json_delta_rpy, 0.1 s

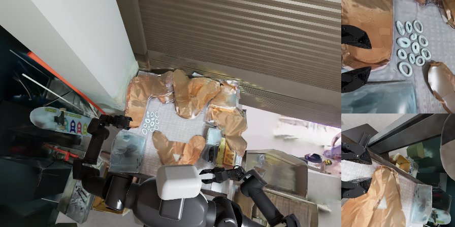R 130 -179 142, -28 71 -65, 93 36 0, 29. L 398 390 43, 17 -40 -90, -98 0 -19, 41. Camera 145 32 1368, 29 6 -96, 20 -98 0

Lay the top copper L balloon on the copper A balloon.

{"right": {"grip": 0.32}, "left": {"position": {"x": 0.4, "y": 0.3, "z": 0.3}}}
